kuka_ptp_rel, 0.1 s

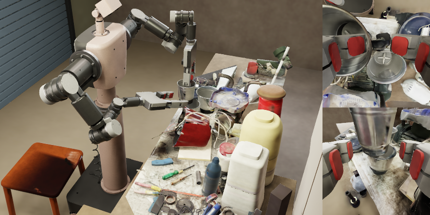R joints -57 93 -6 -88 149 -40 -109, 360 177 147, 51 80 -32, 84 -54 0, 106. L joints -152 -90 134 -98 -58 134 104, 383 297 177, 1 0 -100, -2 100 0, 19. Camera 883 -1532 1310, -29 77 -56, 94 35 0

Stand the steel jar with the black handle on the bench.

R: PTP_REL {A1 1.28, A2 0.00, A3 -1.09, A4 -0.33, A5 0.36, A6 -0.75, A7 1.10}
L: PTP_REL {A1 -0.16, A2 -0.16, A3 0.05, A4 0.29, A5 0.15, A6 -0.01, A7 0.63}
L: GRIP(9.7)
